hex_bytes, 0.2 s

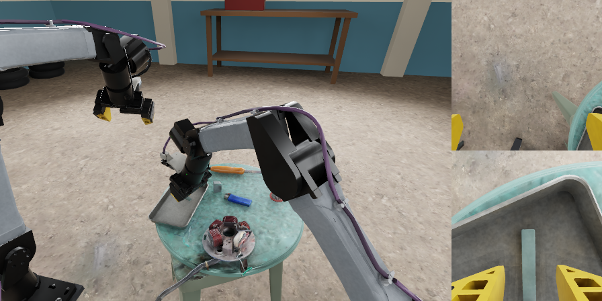R -121 492 552, -33 91 27, 63 0 77, 35. L -278 298 643, -16 89 43, 99 14 8, 92. Camera 513, 0 53 85, 100 0 0

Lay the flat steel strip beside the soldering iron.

7F580183F8047EF802A12800800800800800800000
